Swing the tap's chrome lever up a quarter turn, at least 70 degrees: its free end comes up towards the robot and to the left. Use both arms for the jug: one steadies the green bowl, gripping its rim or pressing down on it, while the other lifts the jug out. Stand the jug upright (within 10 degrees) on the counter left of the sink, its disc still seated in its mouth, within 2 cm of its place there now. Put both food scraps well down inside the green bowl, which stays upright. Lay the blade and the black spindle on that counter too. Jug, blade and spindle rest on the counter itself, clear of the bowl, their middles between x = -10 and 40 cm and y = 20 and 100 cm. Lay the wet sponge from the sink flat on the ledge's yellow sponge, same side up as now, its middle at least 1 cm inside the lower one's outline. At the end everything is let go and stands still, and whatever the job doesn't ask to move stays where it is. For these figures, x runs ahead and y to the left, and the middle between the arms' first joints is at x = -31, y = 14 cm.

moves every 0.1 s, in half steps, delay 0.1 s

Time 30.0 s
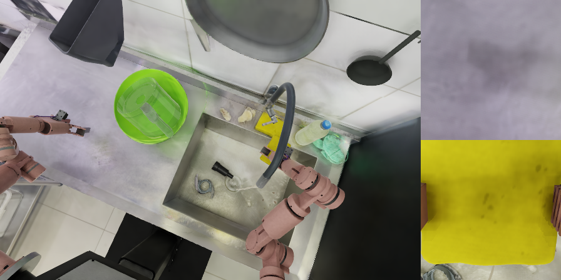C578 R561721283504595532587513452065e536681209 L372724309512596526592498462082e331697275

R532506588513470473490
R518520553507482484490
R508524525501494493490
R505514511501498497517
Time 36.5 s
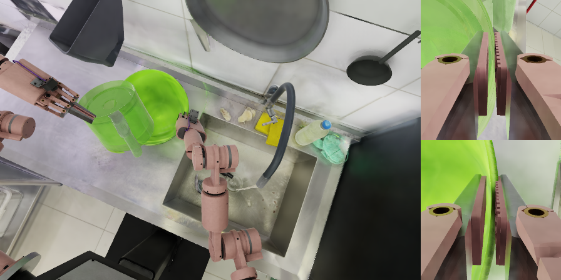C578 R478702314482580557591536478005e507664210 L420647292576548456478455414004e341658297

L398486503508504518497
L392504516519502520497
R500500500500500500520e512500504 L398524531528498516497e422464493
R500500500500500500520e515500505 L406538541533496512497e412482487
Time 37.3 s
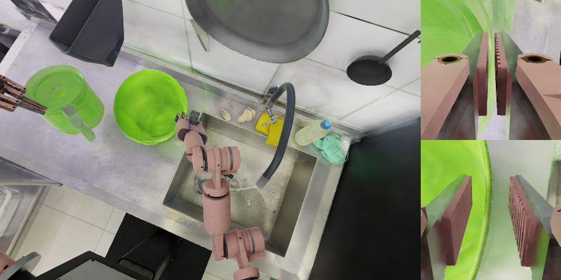C578 R479694310482579558591536480023e511668210 L379660305564574480488484402004e315654293

R526476422512476486500 L450592542525492503497e450568462
R532500409518468482500 L453598537521492504496
R542532409524462479536 L463602526511494506496
R545552414528456478536 L472604516504496505496
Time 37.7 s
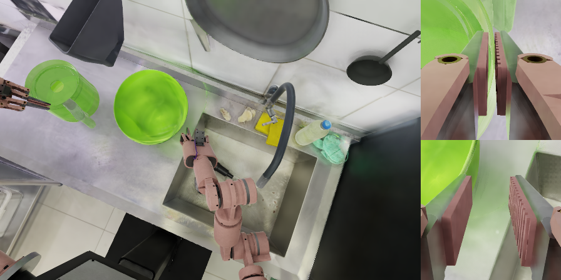C578 R486692292478573564597525506034e519683203 L370680313562578496494500400004e308668286

R551562444528462480524 L484584504
R552560474530466483506 L493562499499500503496
R565558510533466486500 L497540497e491520482
R576558538536466487500 L499528498e489514485
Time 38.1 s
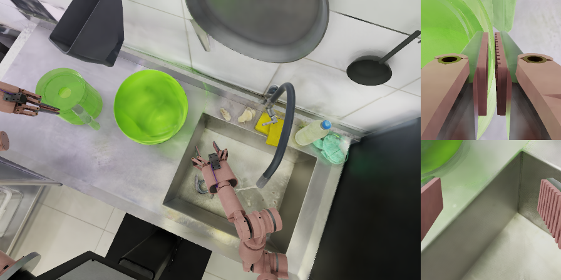C578 R499702288468558575593505536058e538701189 L368694314561579496495500400004e308678280

R583550554527470482500e584520452 L499516498498500501529
R584538563519472479500e568490491 L500506500498500501529
R568526569514476481500 L500500500500500500523
R557524570509482481500 L500498500500500500505
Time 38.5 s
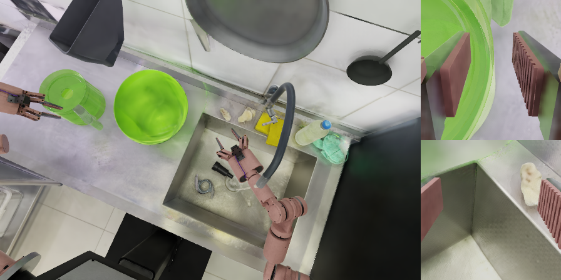C578 R516709300461550577584485552058e552705182 L367696314561579496494499400029e307679279

R525520555506488489500 L489482500
R499522539500494496500 L478468500
R490514517 L465436504
R490502502 L452414505
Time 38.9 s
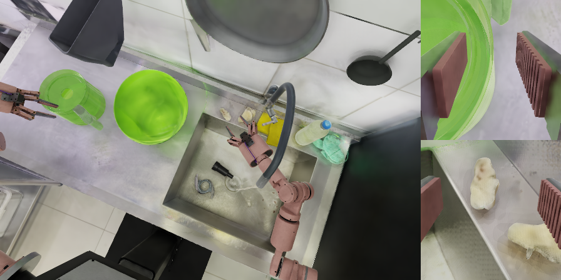C578 R522713312461550577579476556058e555700188 L364691314561579495494499400031e305675280

R491502495 L457422507
R491504495 L467438505e463440500
R491504495 L484468502e472464494
R491504495 L494494500
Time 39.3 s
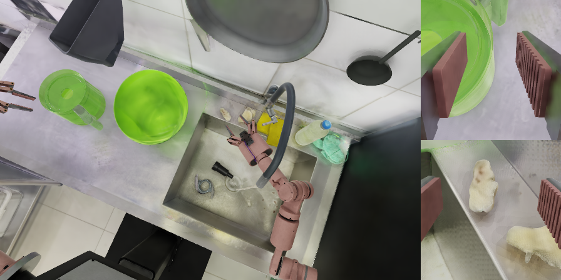C578 R521713312461550577579475557058e555699189 L356676315561579496495499400031e300663283

R495502498
hold
hold
hold
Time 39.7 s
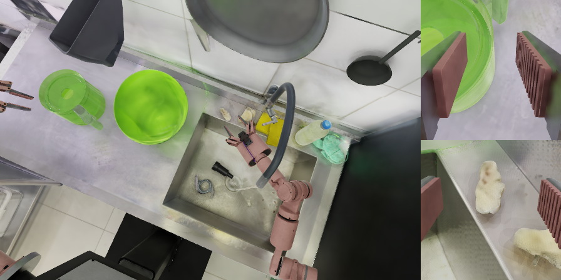C578 R521714312460550577579476557058e555699189 L356676315561579496495499400031e299662282

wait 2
R495524515
R489546531
R476552542
R472550553
R476534540
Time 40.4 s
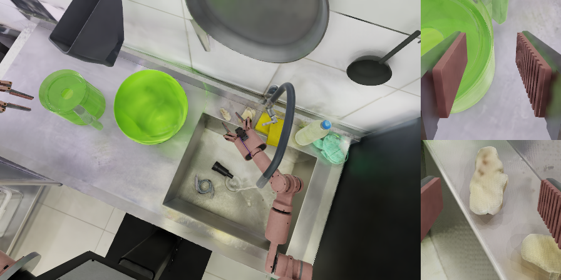C578 R519723319460551577579476557058e551698191 L356676315561579496495499400031e299662282

R483520527
R491508515501500502460
R495502504501500502460
R498502501500500500460
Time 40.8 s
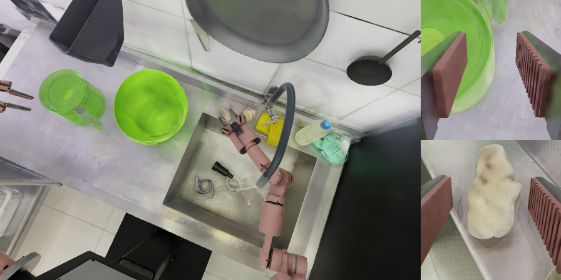C578 R515727324460550576579476557028e547696195 L356676315561579496495499400031e299662282

R500502500500500500473
R500500500500500500479
R500500500500500500479
R494478496503502501479
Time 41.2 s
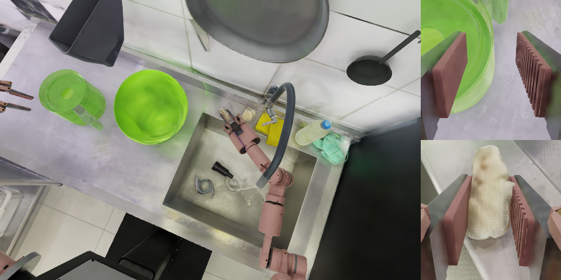C578 R515727324460550577579476557022e546696195 L356676315561579496495499400031e299662282

R487458490503502503490
R471428493508508514490
R457406496514512524490
R441398503519514529490
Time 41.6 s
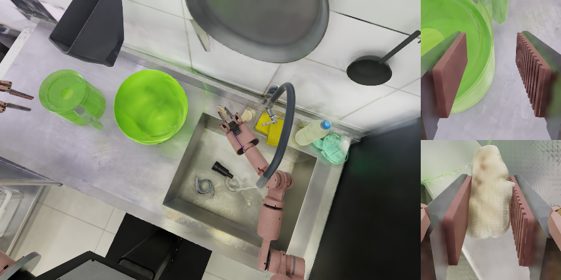C578 R511714323460543581583480552022e544698193 L356676315561579496495499400031e299662282

R435400510517516532490
R424404514515514531490
R420408520514512529490e404494503
R410422528507506523490e407472521
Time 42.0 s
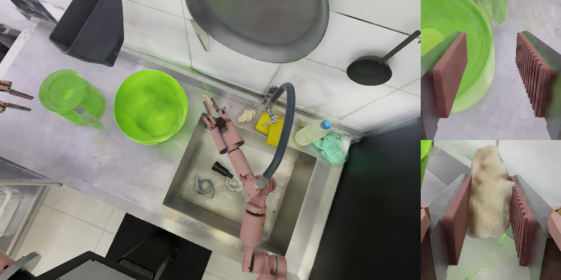C578 R494691326462521590592496540022e529699193 L356676315561579496495499400031e299662282

R403436532498498516490
R402462525486492503490
R405490516475488493490
R408516488470486484490
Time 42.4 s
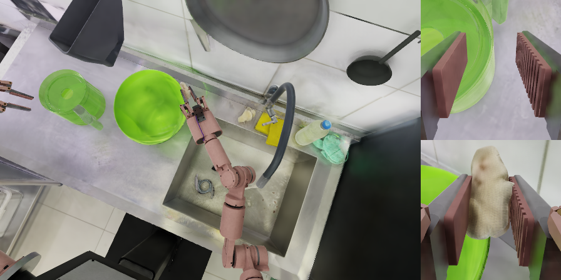C578 R477684331459526587591503542022e516690198 L356676315561579496495499400031e299662282

R410534466464486480490
R417554450463490479490
R422562441467494479490
R426578453471496482490
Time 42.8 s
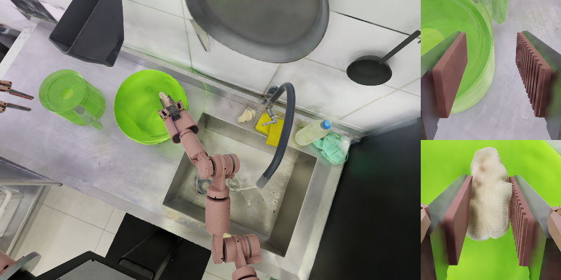C578 R457697322459557571588503548022e507676205 L356676315561579496495499400031e299662282

R432588465474496485490
R448580489485498489490
R461568510493500494490
R476548510
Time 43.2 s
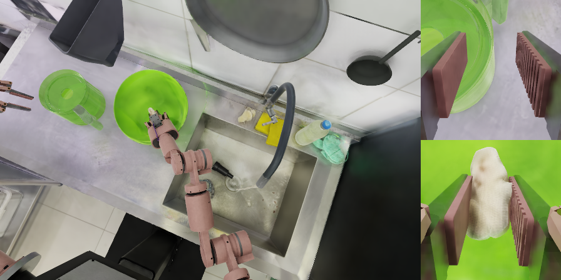C578 R446712318463569563587502549022e502668207 L356676315561579496495499400031e299662282

R487528510497498499490e508454518
R494512507497500499520e511464515
R502502504499500498520
R501500502500500500517
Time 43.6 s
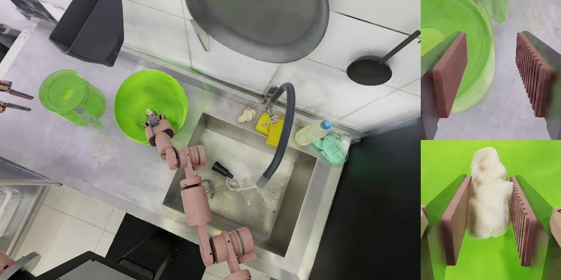C578 R442718320463570561587502550030e502660209 L356676315561579496495499400031e299662282

hold
hold
hold
hold
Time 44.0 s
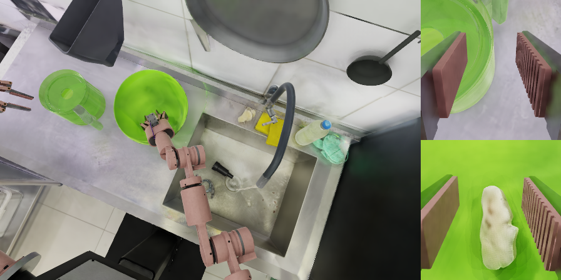C578 R442718320463570561587502550039e502660209 L356676315561579496495499400031e299662282

R507482491
R514466481
R526442474501504497500
R536420472501508497500
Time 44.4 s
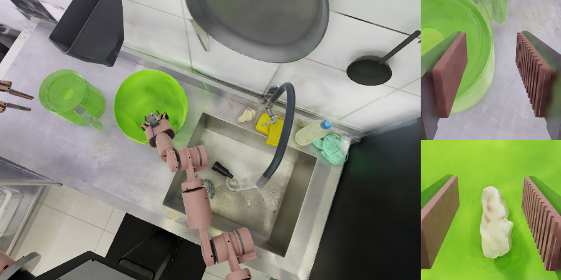C578 R445712317464570561587502549039e502664208 L356676315561579496495499400031e299662282

R555412486502518495500
R573410498501528493500
R592428508501538493531e514476514
R607446512502548495531e516482513
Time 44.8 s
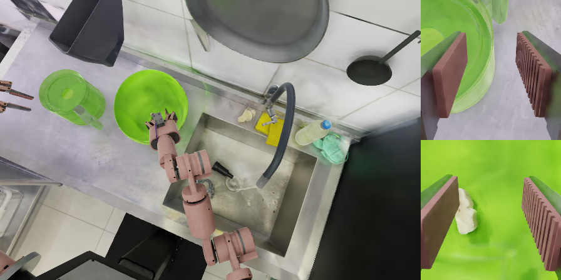C578 R458694314477572566594499533045e504666208 L356676315561579496495499400031e299662282

R618468508505552496520
R619482501508552499500
R621502493507550501500
R619514490508550503500
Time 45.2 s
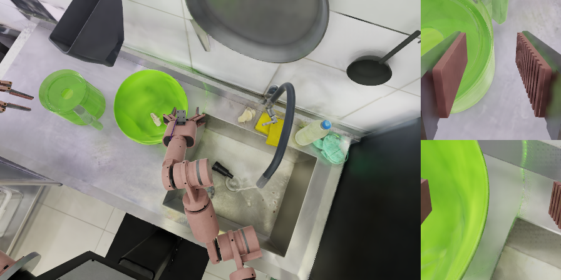C578 R484688315505569572600498495069e507667209 L356676315561579496495499400031e299662282

R618528486507548501500
R614538483507544501500
R610550483506538500500
R607558482507536497500
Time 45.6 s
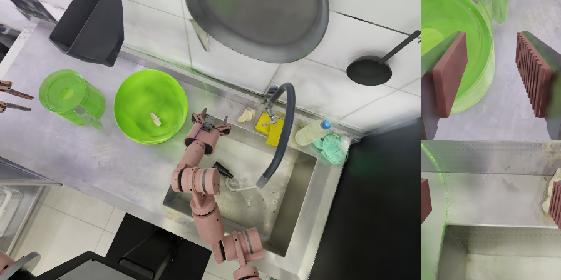C578 R509695313529565570592501461069e510675207 L356676315561579496495499400031e299662282

R598568490506530498500
R588572498503524497500
R564558508501514497500
R538542514501506497500
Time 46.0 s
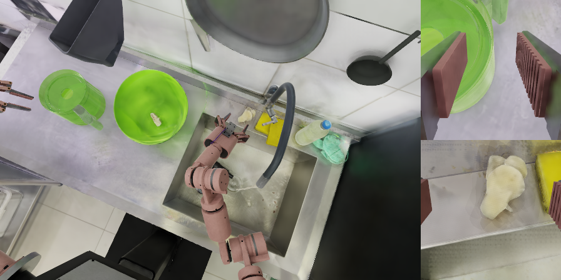C578 R528708312544562565582501443069e515682204 L356676315561579496495499400031e299662282

R519520509
R505504502
hold
hold
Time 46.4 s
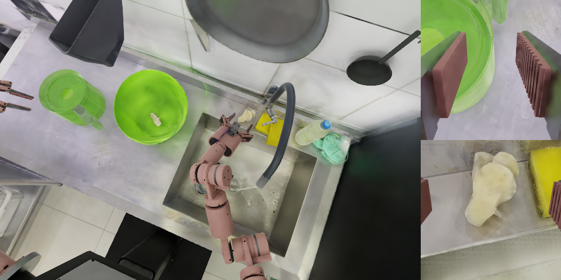C578 R532712313546561564581501441069e517683204 L356676315561579496495499400031e299662282

R508524508
R518548517
R528558525
R532556535
R525538529
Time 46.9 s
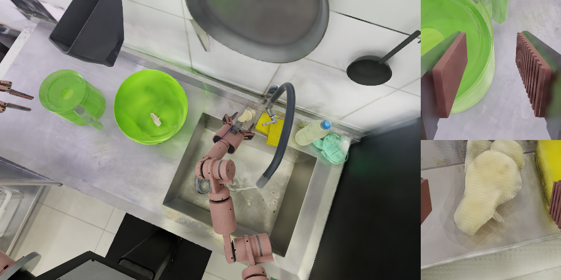C578 R536722318546561564581501441069e518684204 L356676315561579496495499400031e299662282

R517522521
R509510511498500501460
R503504503498500501460
R503500501500500500460
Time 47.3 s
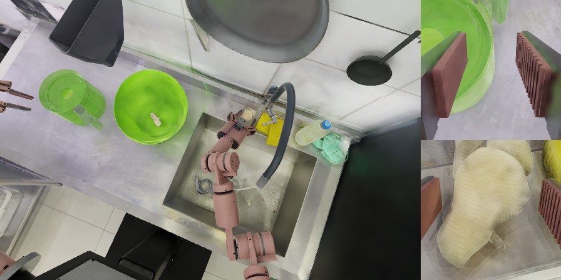C578 R539726321546562564581500441050e519680206 L356676315561579496495499400031e299662282

R502500499500500500461
R500500500500500500462
R500500500500500500462
R500500500500500500462
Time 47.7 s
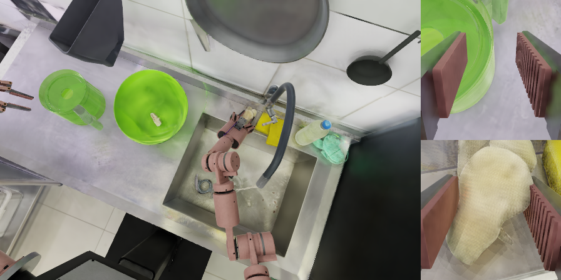C578 R539726322546562564581501441039e519681206 L356676315561579496495499400031e299662282

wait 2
R491480493500498500490
R481460484
R450440479497490499490
R425426475494484500490
R408422477494482500490
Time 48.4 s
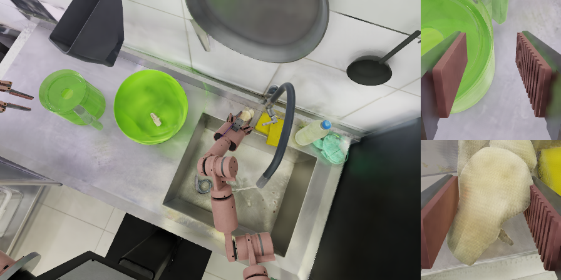C578 R531714317543564564584498446039e517680206 L356676315561579496495499400031e299662282

R399422481493478499490
R394424483493474499490
R393426488493472499490
R392428495493468499490
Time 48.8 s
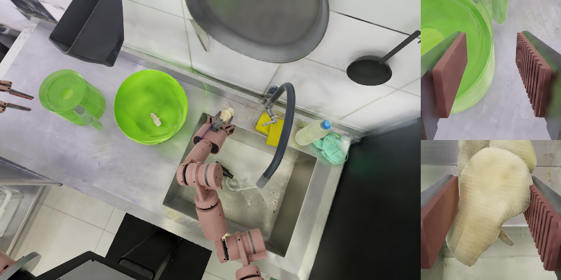C578 R509699313531567567593494463039e510673207 L356676315561579496495499400031e299662282

R390428500495464498490
R389438509495456498490
R388446518495448498490
R392478516498448501490
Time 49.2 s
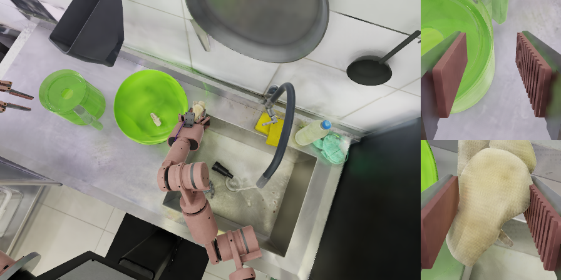C578 R484686315509570571600491497039e506665209 L356676315561579496495499400031e299662282

R395508509499448503490
R400548498498452505490
R403570495499458507490
R413592499497466508490
